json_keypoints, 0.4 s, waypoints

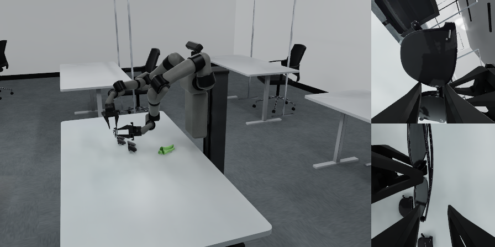R 519 -55 175, -2 46 -89, 99 -13 -9, 35. L 501 0 158, 98 -18 -1, -7 -44 89, 28. Base. Camera 689 1755 840, -30 -89 -34, -95 32 0
{"right": {"points": [521.6, -110.6, 281.1, 492.1, -51.6, 177.2, 546.5, -58.7, 172.3]}, "left": {"points": [383.4, 22.2, 158.9, 499.6, -10.3, 179.5, 503.1, 10.9, 136.6]}, "base": [0.0, 0.0, 0.000]}

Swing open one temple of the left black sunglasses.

{"right": {"points": [520.8, -115.5, 272.1, 493.6, -54.9, 168.4, 548.1, -63.2, 164.0]}, "left": {"points": [383.3, 22.1, 158.8, 499.7, -9.3, 177.4, 502.9, 9.8, 138.6]}, "base": [-0.2, 0.1, 0.000]}
